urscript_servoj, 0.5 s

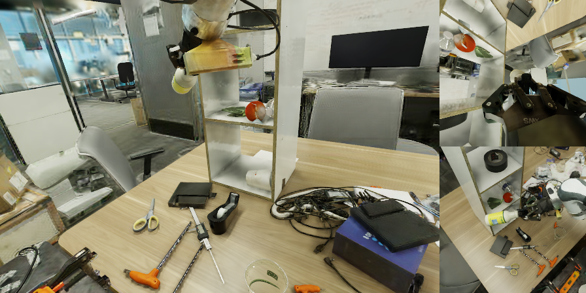R joints -16 -9 8 -132 71 126 -109, 583 76 519, 48 68 -56, -82 57 -2, 31. Camera 118 -332 563, 74 54 -41, 56 -83 -7
servoj([-0.2729, -0.1614, 0.1399, -2.3002, 1.2433, 2.2078, -1.8953])
rq_move(155)

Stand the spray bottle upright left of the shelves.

servoj([-0.2165, -0.1256, 0.2276, -2.2821, 1.1245, 2.3686, -2.1762])
rq_move(255)
